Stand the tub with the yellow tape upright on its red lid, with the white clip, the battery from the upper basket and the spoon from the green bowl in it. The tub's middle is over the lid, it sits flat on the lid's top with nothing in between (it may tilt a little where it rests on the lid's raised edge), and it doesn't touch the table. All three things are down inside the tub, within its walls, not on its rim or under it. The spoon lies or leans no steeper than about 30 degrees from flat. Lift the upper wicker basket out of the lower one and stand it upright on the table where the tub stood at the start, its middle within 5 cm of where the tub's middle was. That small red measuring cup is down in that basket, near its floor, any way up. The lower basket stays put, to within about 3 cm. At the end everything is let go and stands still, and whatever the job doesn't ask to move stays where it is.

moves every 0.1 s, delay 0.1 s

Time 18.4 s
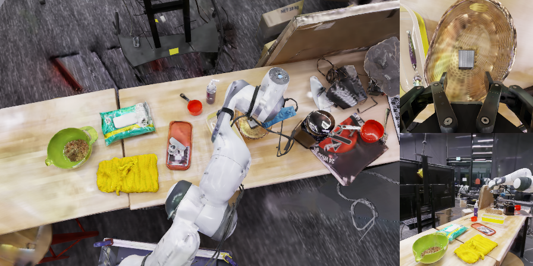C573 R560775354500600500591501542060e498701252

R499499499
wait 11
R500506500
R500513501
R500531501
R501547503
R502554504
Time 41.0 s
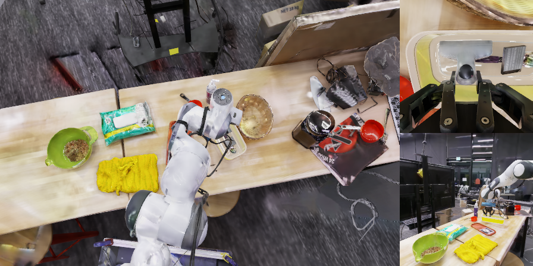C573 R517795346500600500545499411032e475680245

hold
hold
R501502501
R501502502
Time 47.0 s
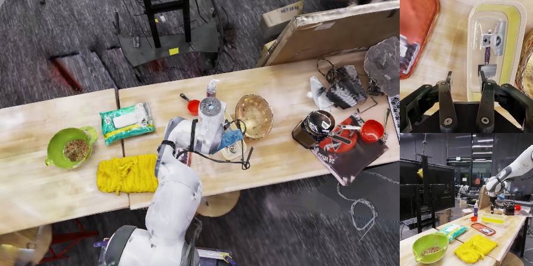C573 R512775331508600504588491546043e471664223

hold
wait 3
R501508501
R502516503
R503530504
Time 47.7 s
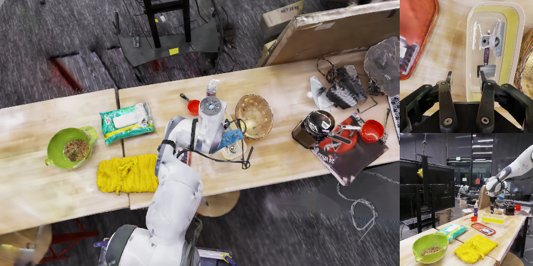C573 R512775331508600504589491546043e471665224

R505541505
R505541504
R504537502
R502528498
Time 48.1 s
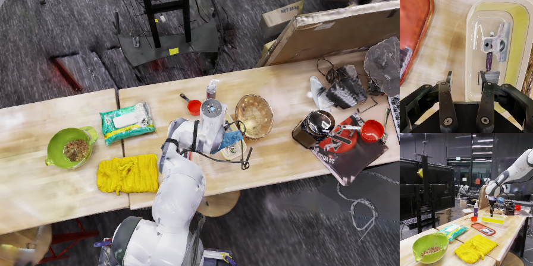C573 R513785332507600503589492546043e473668229

R501520496
R500511495
R500505494
R501501495
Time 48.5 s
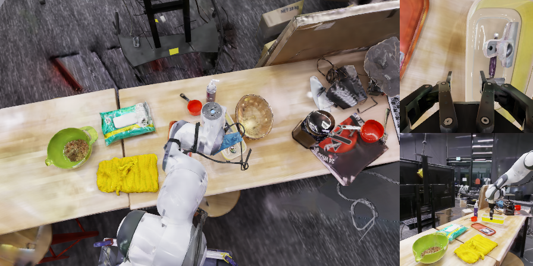C573 R513792333507600503589493546043e475670232

R501500495
R501499495501500499460
R501500495501500499460
R500499495501500499461
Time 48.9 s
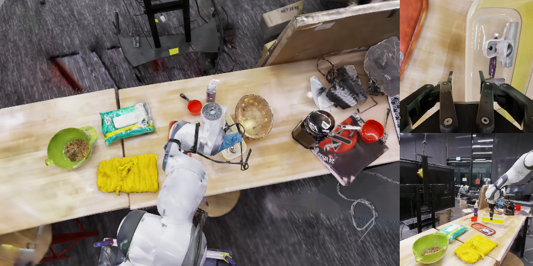C573 R514792333507600503589492546035e475670232

R499498495501500500470
R499497496501500500480
R498496497500500500489
R498496498
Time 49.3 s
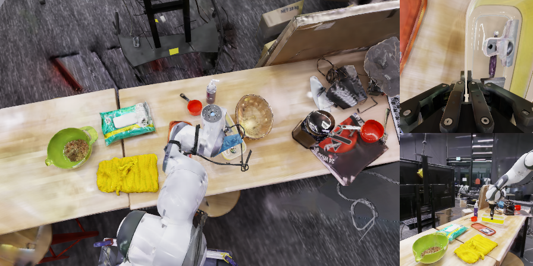C573 R514793332508600504589492546004e475669232

R499496500
R499496501
R499497501
hold
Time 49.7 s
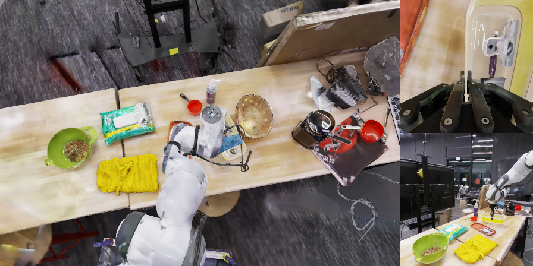C573 R514792331508600504589491545004e474669231

hold
hold
hold
hold
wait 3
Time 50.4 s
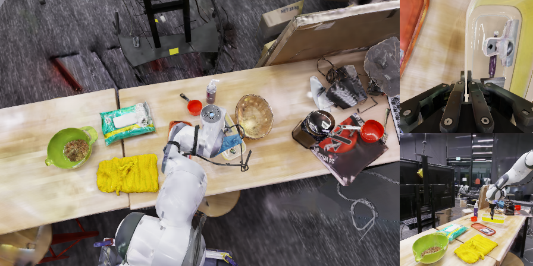C573 R514792331508600504589491546004e474669231

R500493501
R500486501
R490472501501503501497
R480460501501505501497
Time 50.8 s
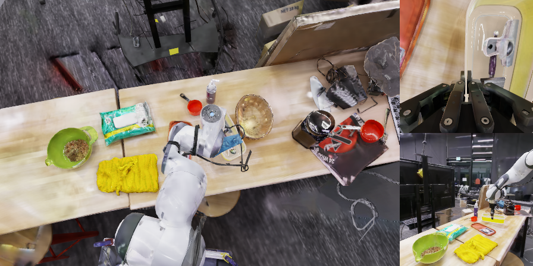C573 R513791331508600503589492545004e473668230

R453461499501512503497
R430467497501518504497
R411479495502523505497
R402489491502525506497
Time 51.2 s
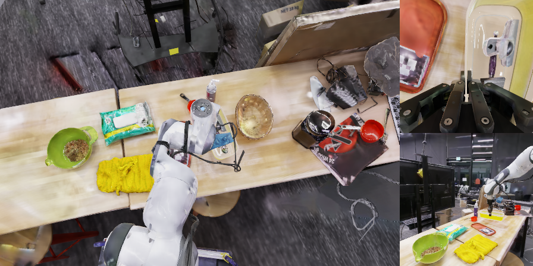C573 R501780331506600503594493534004e469665225

R404496488501524506497
R410498487501523506497
R427503490501521505497
R441508493502520504497
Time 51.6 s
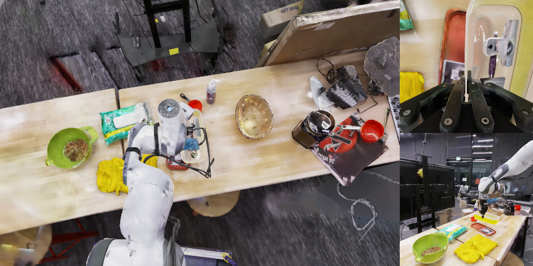C573 R471778329501600502599499512004e462662220

R465514497503514503497
R482518499503509502497
R494518501502505501497
R499517503502503501497
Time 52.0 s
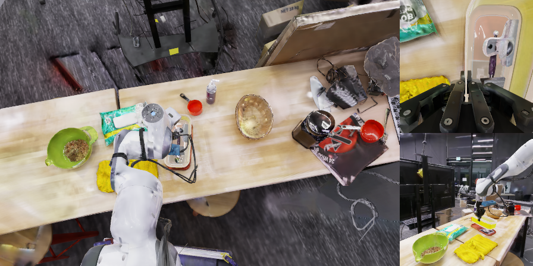C573 R459781326499600502600501499004e460662219

R499517506
R499518507
R501516508502501500497
R503514508502501499497
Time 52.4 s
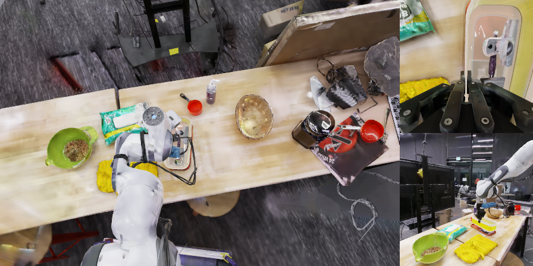C573 R459785325499600502600501497004e460662220

R504512508502501496497
R506511508501501494497
R504511508501501492497
R501511508501500492497
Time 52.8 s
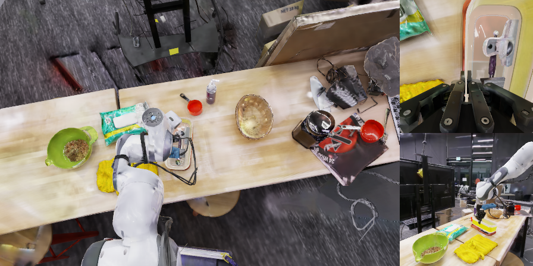C573 R460787325502600502600498496004e460662221

R499509509501500494497
R499508509501500497497
R501506510
R503505510
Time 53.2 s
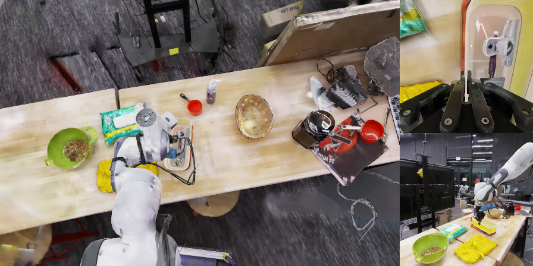C573 R459788325507600501600493496004e459663222

R503504510
R502504510
R501504510
R501503508
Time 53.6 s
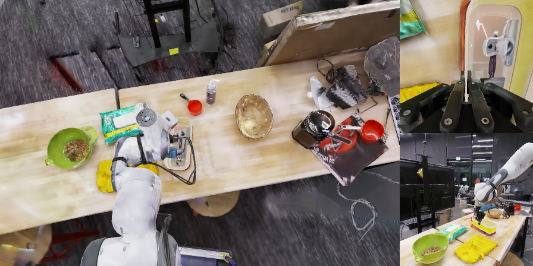C573 R460789326507600502600493496004e459663223

R500502505
R500501502
hold
hold
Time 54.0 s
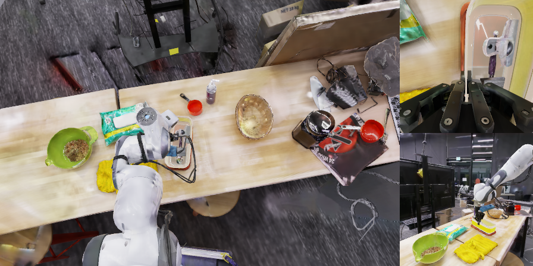C573 R460790328508600502600492496004e460664224

R500498499
R500498499
R500498499
R500499498
R500499498
R500499498
R500499498
R500499498
R500499498
R500499498
R500499498
R500499498
R500499498
R500499498500500500520
R500499498500500500520
R500499498500500500519
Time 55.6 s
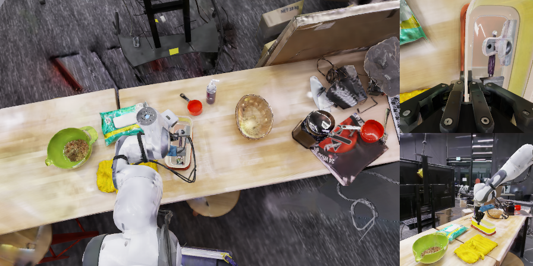C573 R460789328508600503600492496010e460664224

R500501497500500500509
R500496497
R500491497
R506475498
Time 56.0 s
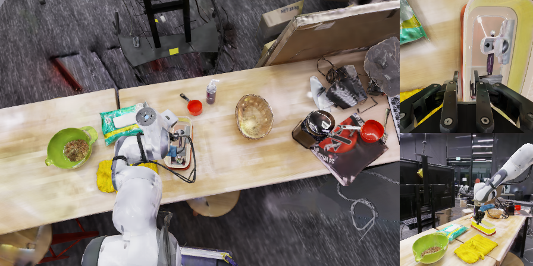C573 R460788328508600503600492496024e460663223

R513462498
R533460500501506504500
R550463502502510508500
R569476504503513511500
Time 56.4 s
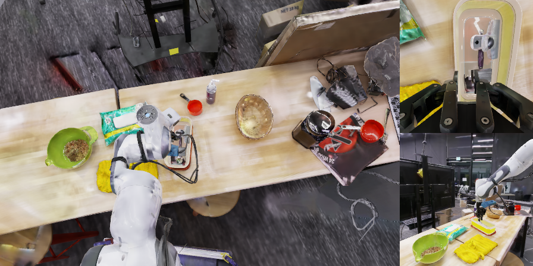C573 R465779327508600504599492492024e460661218

R581489505503515513500
R586498507504515514506
R585502509504515514506
R584504513504514514506
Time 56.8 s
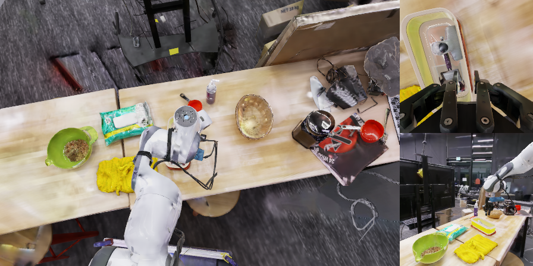C573 R490774326499600508597503475028e465661215

R584505516504514514500
R584506519504514514500
R586507521504514513500
R588508521504514513500
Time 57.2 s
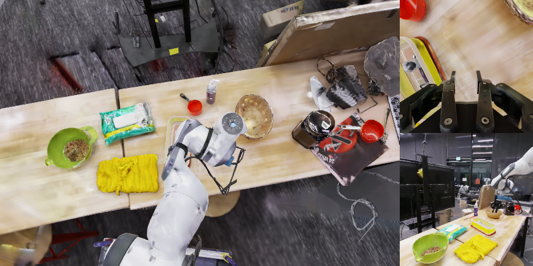C573 R516773325489598514590516459032e472663219

R589508522505514513500
R590509522505514513506
R592509523505514513506
R587510523505513512506
